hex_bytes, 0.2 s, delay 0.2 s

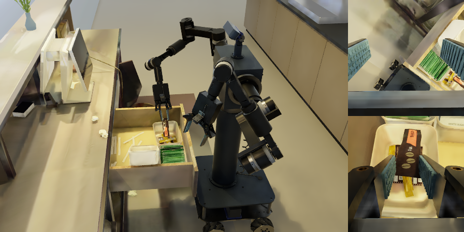R -55 1126 1624, 15 76 -63, -97 0 -23, 30. L 81 850 1077, -30 95 -2, -70 -20 68, 84. Camera 1082, 0 56 83, 100 0 0

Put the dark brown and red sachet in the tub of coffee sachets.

72D8038FC800800800FFF800800800800800800000
